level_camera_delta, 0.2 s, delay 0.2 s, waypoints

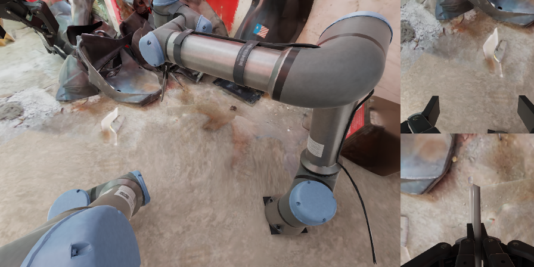R -136 502 641, -15 98 11, 99 15 -2, 7. L -400 236 418, -28 93 24, 96 25 14, 87. Camera 749, 2 83 56, 100 -3 0

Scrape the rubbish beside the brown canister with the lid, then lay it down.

R297577482492516509493 L500499500500500500501
